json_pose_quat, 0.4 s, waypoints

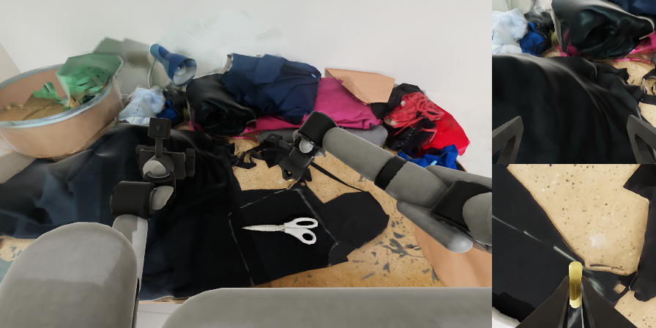R 552 -66 76, 16 22 -96, 81 -59 0, 9. L 536 249 192, 92 -2 -40, -5 -100 -6, 89. Base. Camera 67 59 633, 69 0 -72, 0 -100 0
{"right": {"position": [0.552, -0.066, 0.076], "rotation": [0.062, -0.883, -0.449, -0.123], "gripper": 0.009}, "left": {"position": [0.536, 0.249, 0.192], "rotation": [0.011, -0.835, 0.040, -0.548], "gripper": 0.089}, "base": [0.000, 0.000, 0.000]}

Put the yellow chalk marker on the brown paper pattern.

{"right": {"position": [0.488, -0.198, 0.071], "rotation": [0.068, -0.858, -0.496, -0.117], "gripper": 0.007}, "left": {"position": [0.536, 0.249, 0.191]}}
